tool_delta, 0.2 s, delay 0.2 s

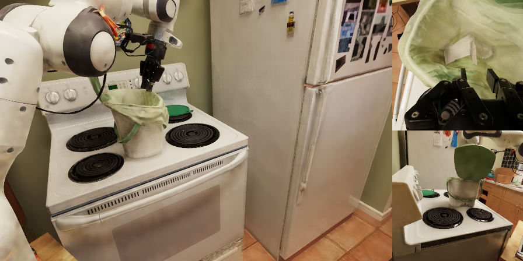R -201 210 844, -35 91 -21, -64 -7 76, 38. Camera 457, -2 43 90, 100 5 0

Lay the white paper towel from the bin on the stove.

R505510496502497502499
